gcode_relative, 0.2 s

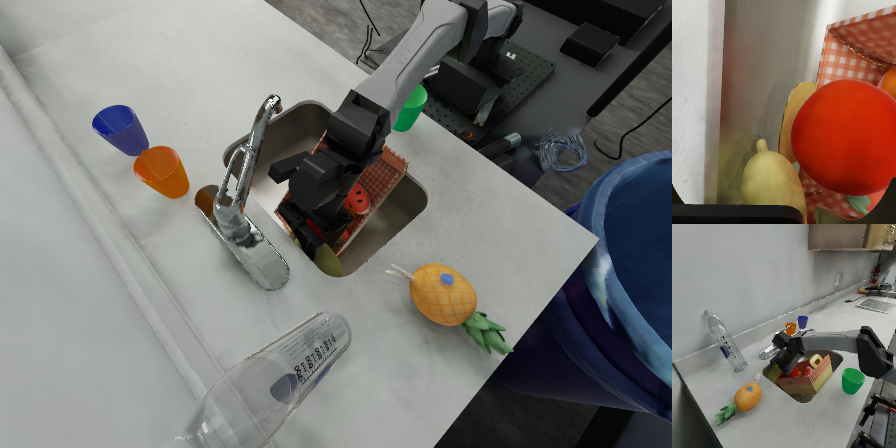R 627 105 -45, 46 -9 -88, -89 -12 -45, 59. Camera 757 289 515, -30 -33 -89, -74 67 0

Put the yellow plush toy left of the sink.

G91 G1 X-0.3 Y-0.2 Z-0.5 A0.0 B0.0 C0.0 S57.7
